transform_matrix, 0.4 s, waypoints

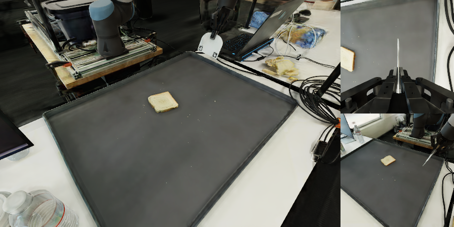R 460 298 186, -1 -33 -94, 1 94 -33, 3. Camera 908 -357 468, -52 46 -72, 66 75 1
matrix: -1.000 0.012 -0.011 0.460 0.015 0.943 -0.334 0.298 0.007 -0.334 -0.943 0.186; gripper: 0.003

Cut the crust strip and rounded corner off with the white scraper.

matrix: -1.000 0.009 0.000 0.459 0.009 0.988 -0.153 0.264 -0.002 -0.153 -0.988 0.214; gripper: 0.000
